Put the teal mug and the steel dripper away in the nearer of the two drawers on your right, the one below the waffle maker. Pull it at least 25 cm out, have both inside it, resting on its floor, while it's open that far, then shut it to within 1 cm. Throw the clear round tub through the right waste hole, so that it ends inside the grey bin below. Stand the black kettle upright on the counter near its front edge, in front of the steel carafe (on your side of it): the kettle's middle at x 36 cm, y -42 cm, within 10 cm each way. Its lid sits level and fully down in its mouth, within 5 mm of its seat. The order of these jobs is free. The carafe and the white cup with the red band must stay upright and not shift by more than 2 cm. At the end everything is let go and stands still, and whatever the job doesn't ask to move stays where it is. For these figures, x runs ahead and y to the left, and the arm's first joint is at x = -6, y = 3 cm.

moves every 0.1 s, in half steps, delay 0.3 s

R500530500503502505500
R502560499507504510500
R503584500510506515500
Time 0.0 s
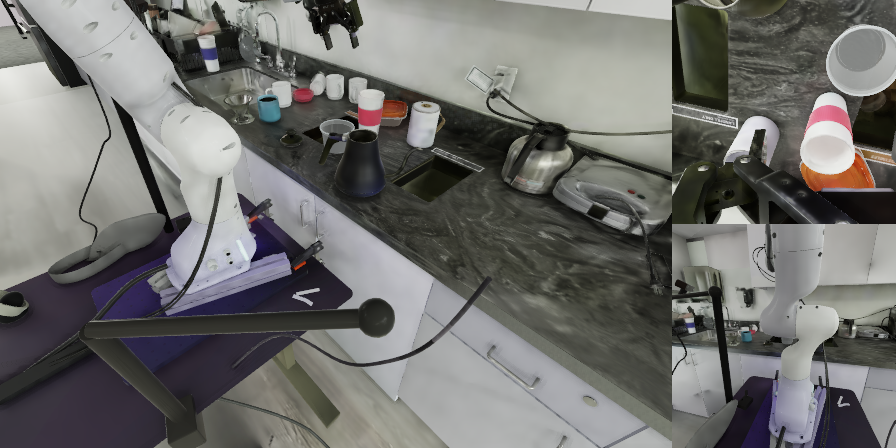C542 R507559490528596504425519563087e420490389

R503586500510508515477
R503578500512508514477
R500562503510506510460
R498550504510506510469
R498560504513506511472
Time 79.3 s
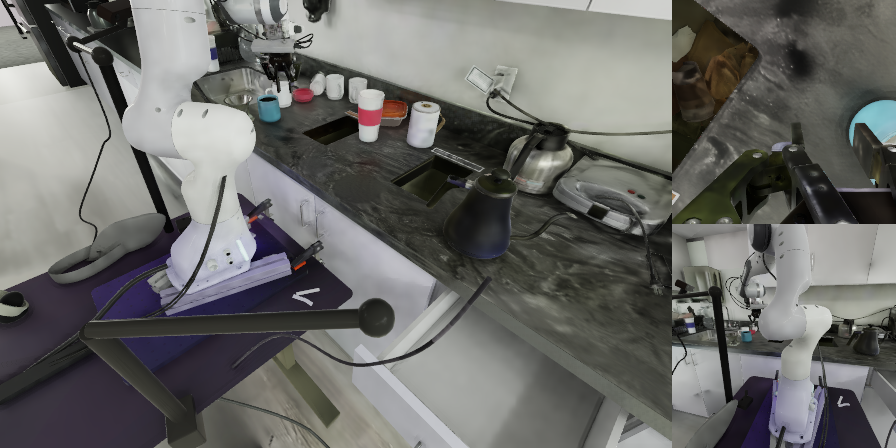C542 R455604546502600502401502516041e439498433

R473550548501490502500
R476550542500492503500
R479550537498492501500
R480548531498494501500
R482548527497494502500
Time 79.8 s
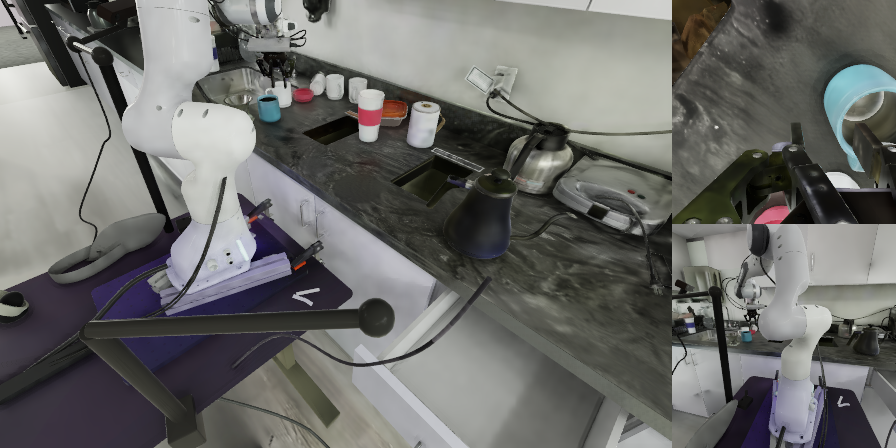C542 R449604556502600509400501509041e438501437

R485548523497494502500
R483548522497494502500
R483548522497494502500
R486548518497496502500
R488548511496496501500
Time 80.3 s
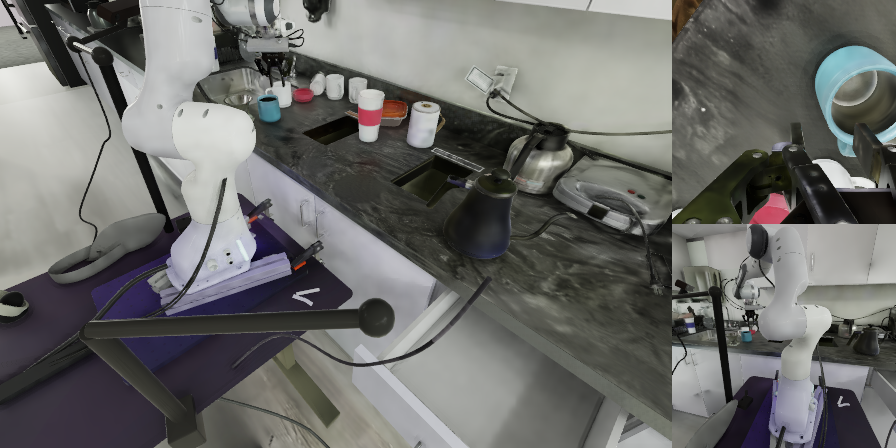C542 R447604561501599511400501507041e438502440

R490548507494496502500
R492546503494496502500
R492546503494498502500
R492546503494498502500
R493542505
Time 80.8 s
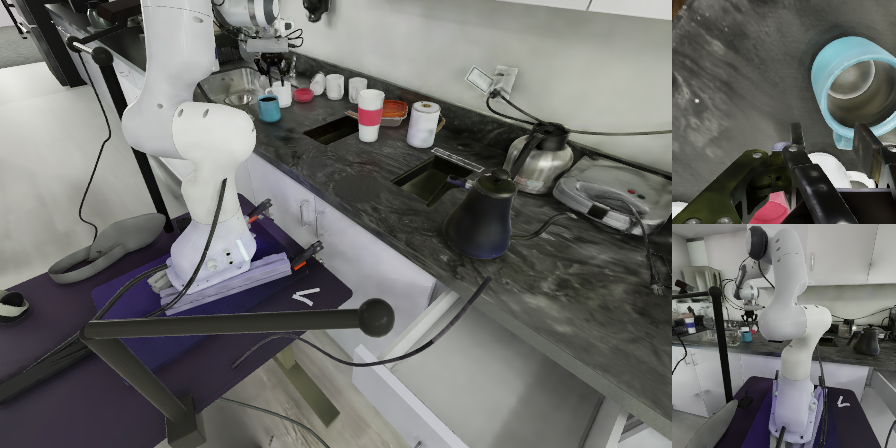C542 R446605563501599513400500505041e438503442

R496530505
R501514504
hold
R500492500
R498490497
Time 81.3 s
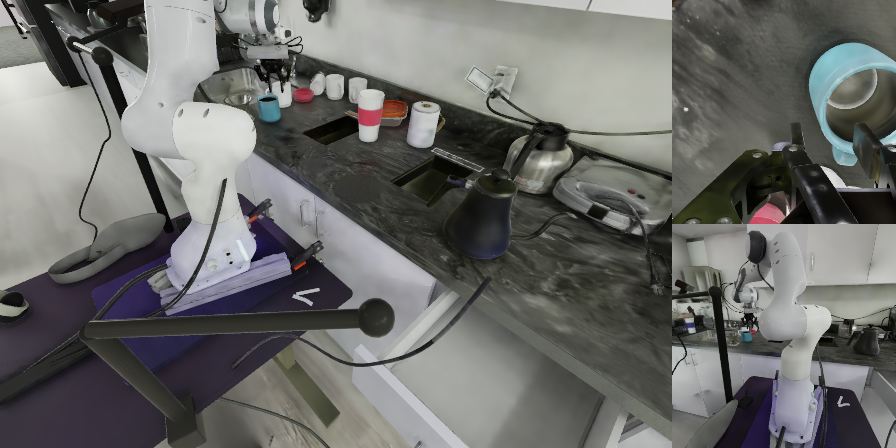C542 R445611563501600510400500504041e438506444

R495494493
R497496492
R499496491
R499496491
R499496491
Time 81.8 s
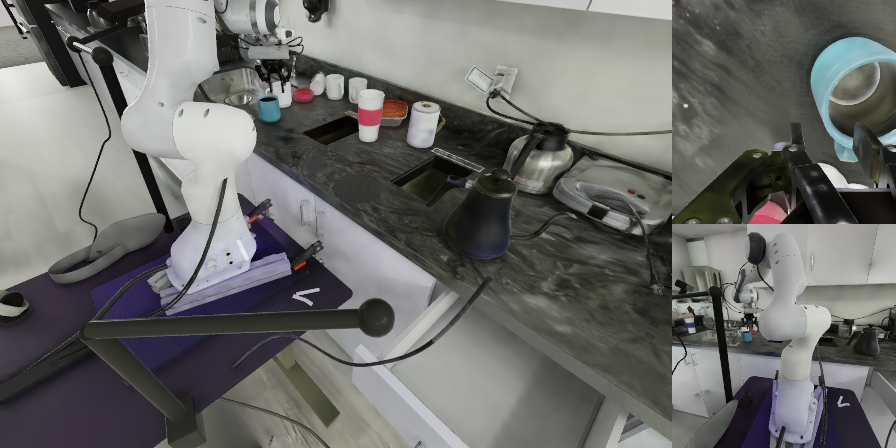C542 R445611564500599510400500504041e438506445

R499498491
R500498490
R500500490
R499500491
R500500493
R499500496
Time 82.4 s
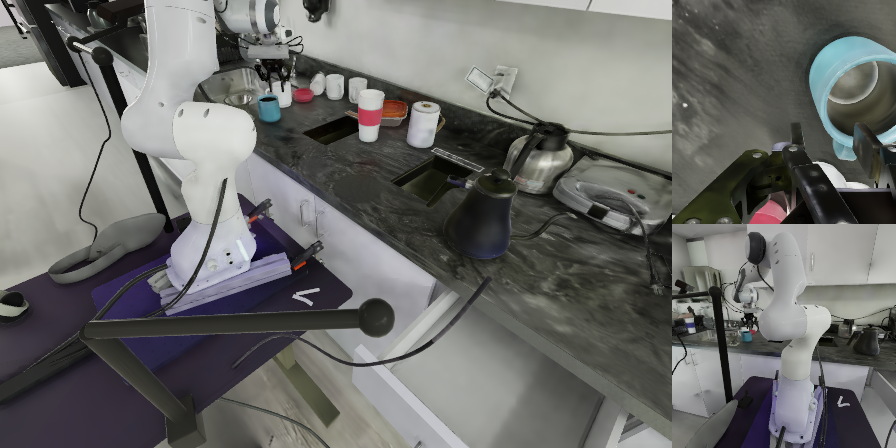C542 R445610564500599511400500504041e438506445

hold
hold
hold
hold
R499518488
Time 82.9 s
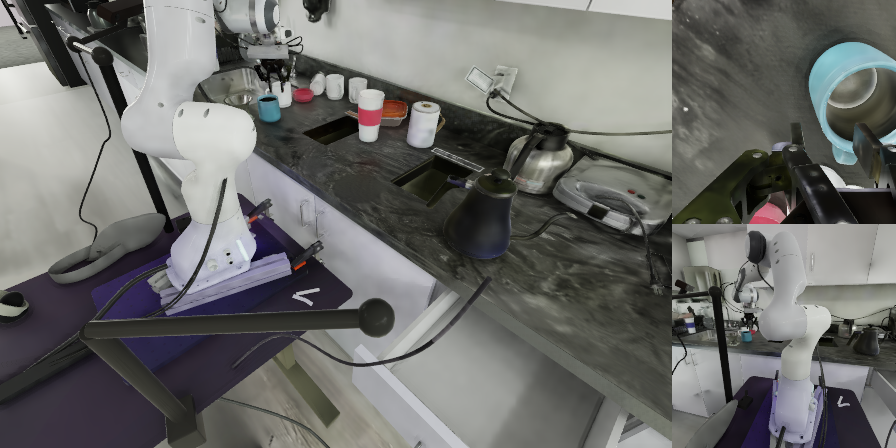C542 R445610563500599510400500504041e438505444

R498534477
R499550481
R500558493
R501554504
R502552513
R504546519
R503540522
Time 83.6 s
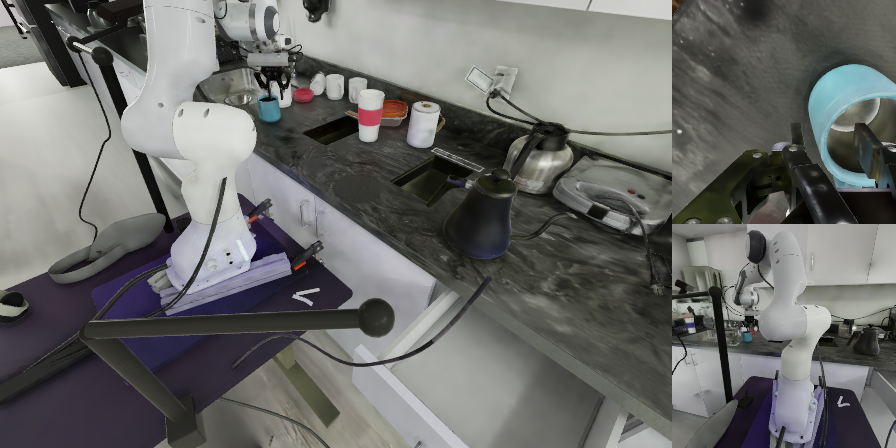C542 R444617559500600508400500504041e438505444

R503530522
R503520522
R505514521
R505512521
R505510521504500499460
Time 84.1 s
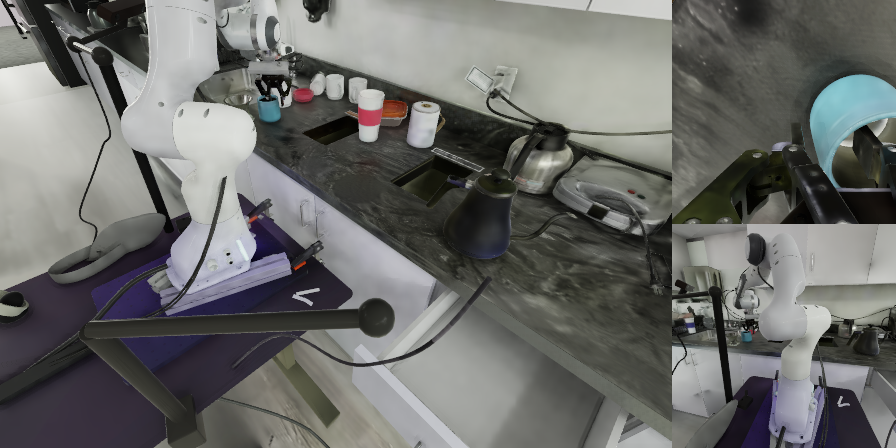C542 R444622559500600508400499504041e438507446

R504510519504500499460
R503510518504500499462
R503508515502500499471
R503506510502500499480
R503502508499500498488
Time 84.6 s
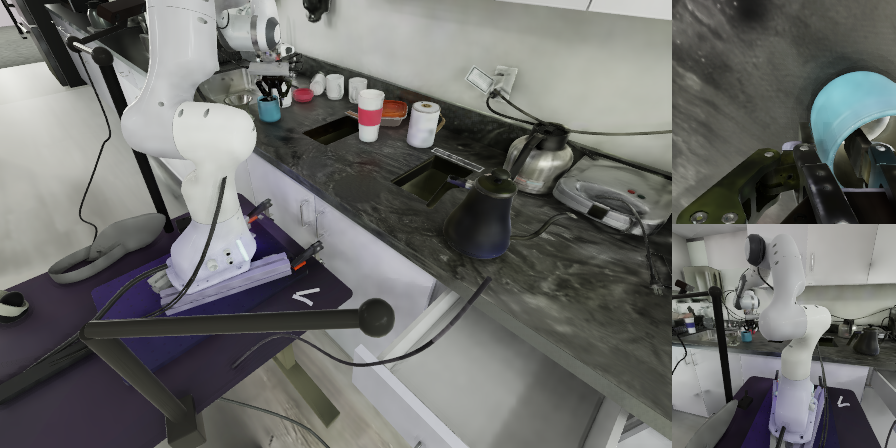C542 R444623560500600509400499504024e438507446

R503502505499500498490
R502502503499500498490
R502502503499500498490
hold
hold
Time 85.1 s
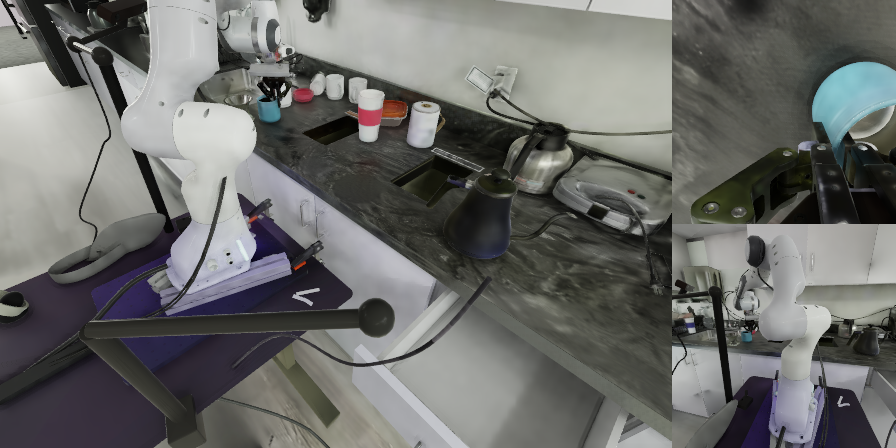C542 R444623561500599510400499504010e439508447

hold
hold
R499488496
R499474496
R499446496
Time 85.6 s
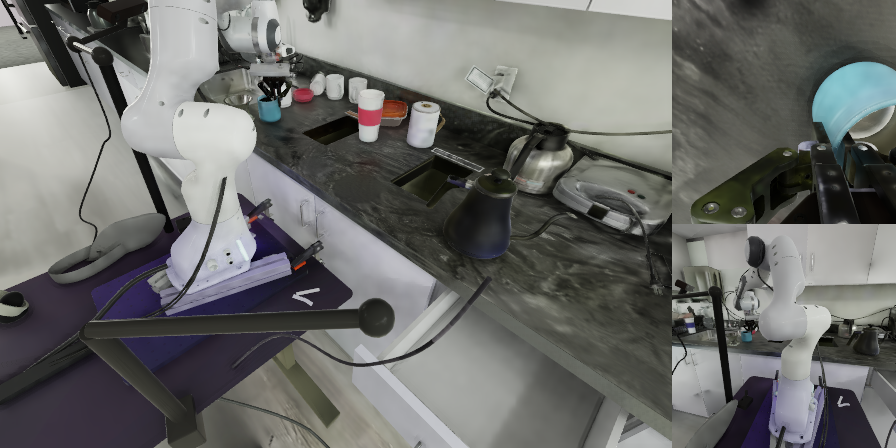C542 R445623562500599510400500504010e439508448

R498420497
R497424495
R496436491
R495456486
R494470485
R494476485
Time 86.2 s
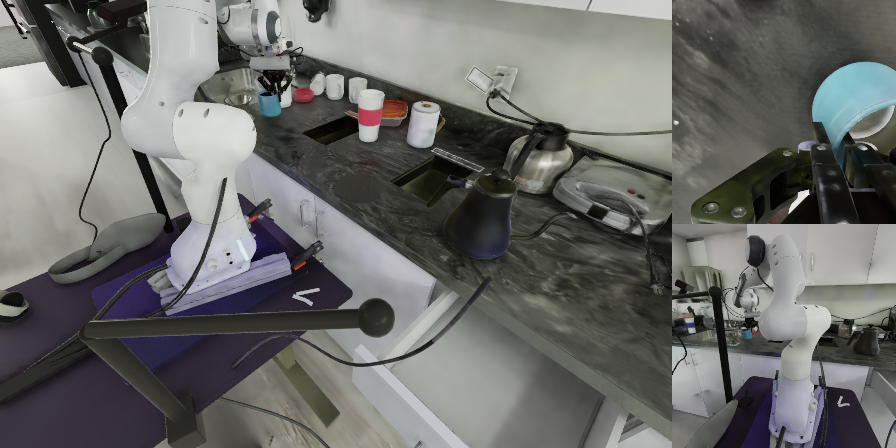C542 R445618563501600510400500504010e439508447

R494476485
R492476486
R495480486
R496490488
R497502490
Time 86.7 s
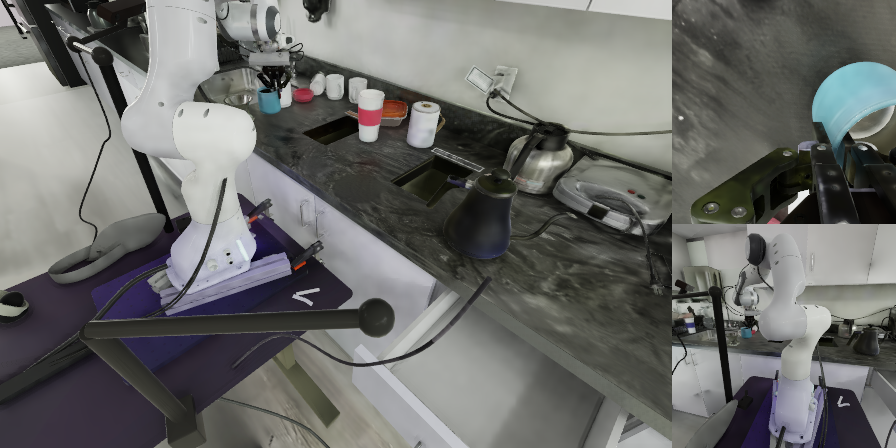C542 R445615563501600510400500504010e438507446

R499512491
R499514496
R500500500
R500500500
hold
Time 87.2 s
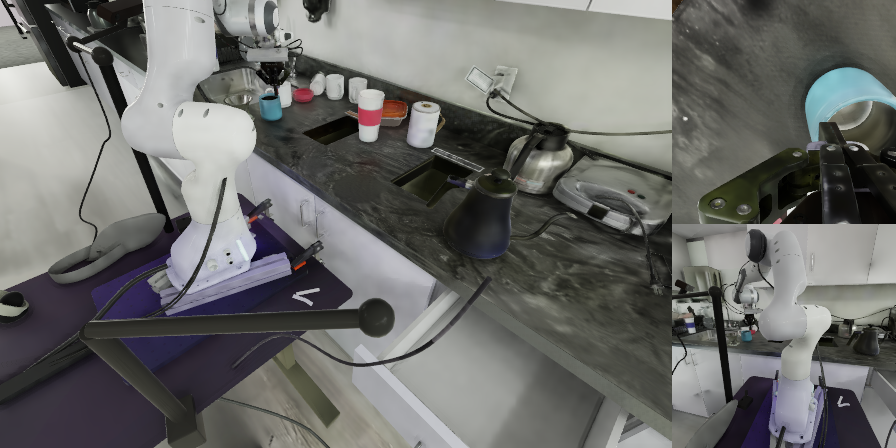C542 R445613561501600509400500504000e438505443

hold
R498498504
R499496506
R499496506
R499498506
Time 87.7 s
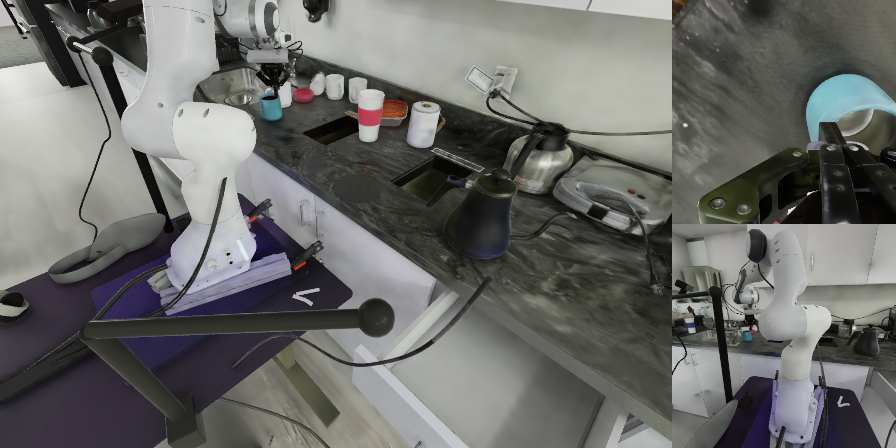C542 R445613560501600509400500504000e438505443

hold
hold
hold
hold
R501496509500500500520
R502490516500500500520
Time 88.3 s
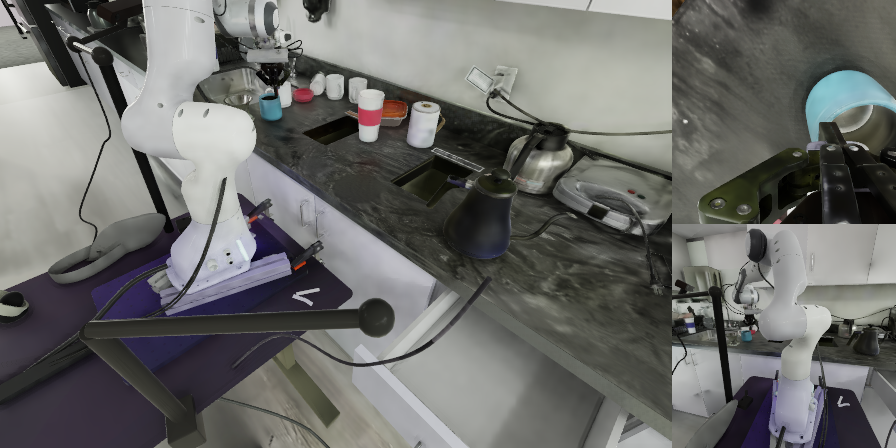C542 R445613560501600510400500504000e438505443

R503488525500500500537
R505488531501500502528
R504518529500500500520
R504550527498500501511
R501568526
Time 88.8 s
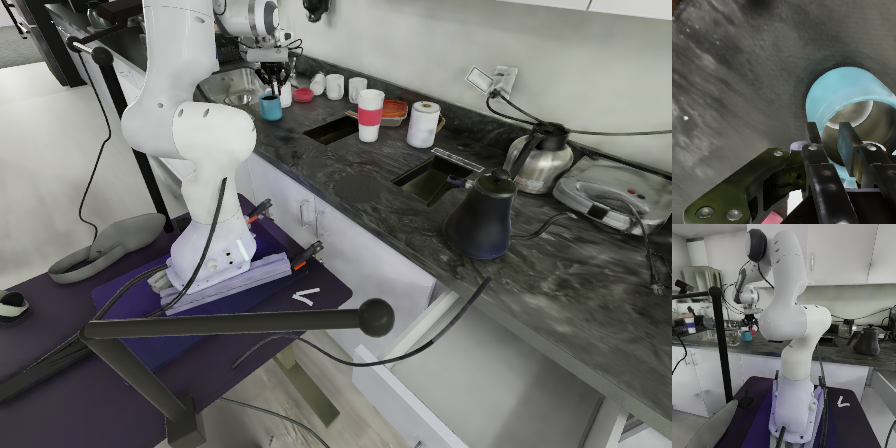C542 R445612561501599511400500504024e438505443

R502576528
R502566528
R503552525
R503530522
R503516522
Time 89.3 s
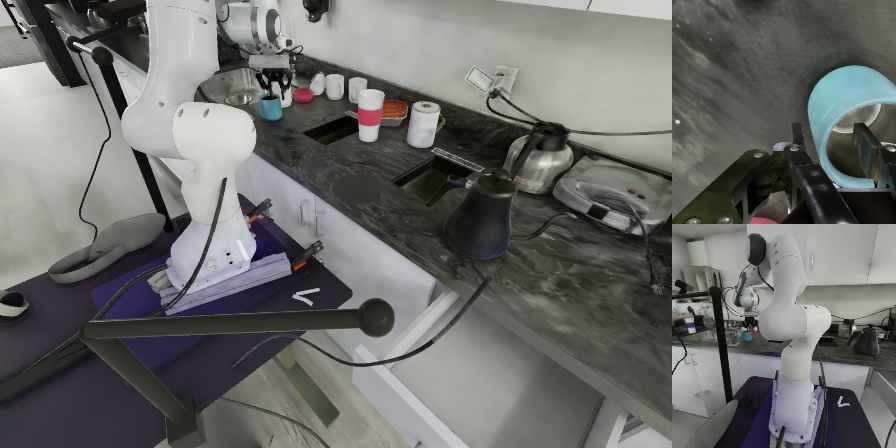C542 R445619563500599510400500505039e439507446

R505508521
R505506521
R504506519499498498460
R504508519499498498460
R504508517499498498463
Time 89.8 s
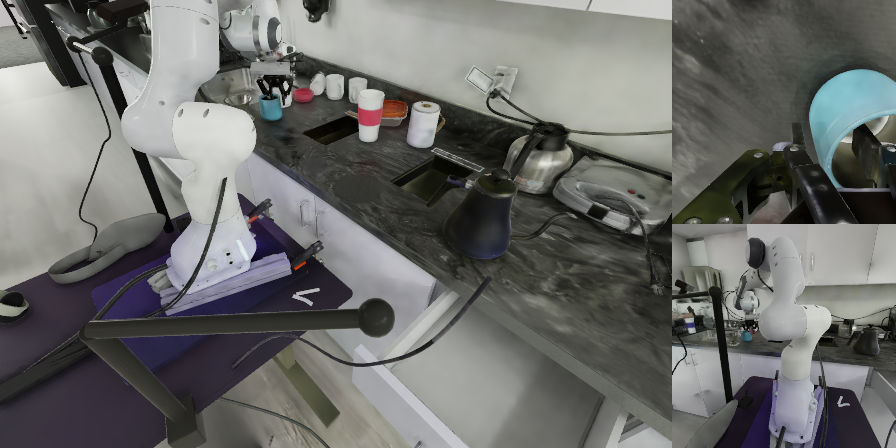C542 R445623563500599510400499505039e439509449

R503508510499498498472
R503506505499498498481
R502502499499498498489
R500502497497498500490
R501502494497498500490
